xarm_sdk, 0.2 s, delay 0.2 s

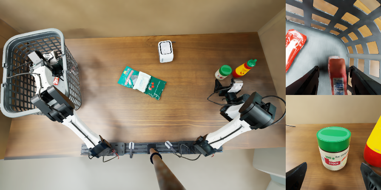R 386 -471 46, 98 3 -19, 3 -100 -2, 98. L 499 508 71, 57 -16 -80, 32 -86 40, 51. Camera 43 34 905, 29 1 -96, -2 -100 -2
right.set_servo_cartesian([386.1, -470.6, 46.5, -175.5, -79.0, -3.0])
right.set_gripper_position(817)
left.set_servo_cartesian([499.4, 508.1, 71.4, 153.4, -26.2, 32.9])
left.set_gripper_position(422)

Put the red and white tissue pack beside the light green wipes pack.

right.set_servo_cartesian([386.1, -470.4, 46.2, -175.3, -78.9, -3.1])
right.set_gripper_position(816)
left.set_servo_cartesian([495.6, 505.3, 62.5, 153.4, -25.0, 32.9])
left.set_gripper_position(417)
